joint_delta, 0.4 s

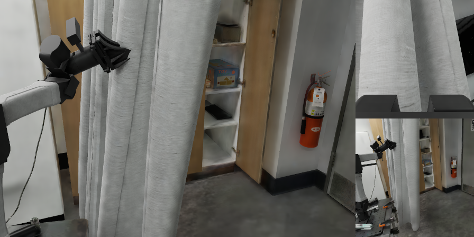R joints 58 99 98 43 55 -14, 363 313 530, 92 -6 39, 9 -93 -35, 7. Camera 321 -607 708, 17 91 -38, 98 -18 0

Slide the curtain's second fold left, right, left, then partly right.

R523544570483432507493
